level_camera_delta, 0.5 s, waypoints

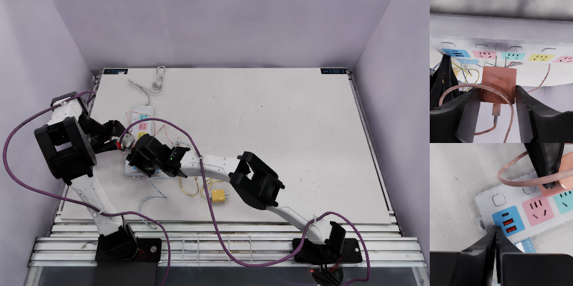R -293 912 455, -77 57 28, 34 1 94, 0. L -334 875 536, 48 88 -1, -7 5 100, 44. Camera 962, -2 86 52, 100 3 0

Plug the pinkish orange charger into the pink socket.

R505517497498500496500 L510497485492498491456
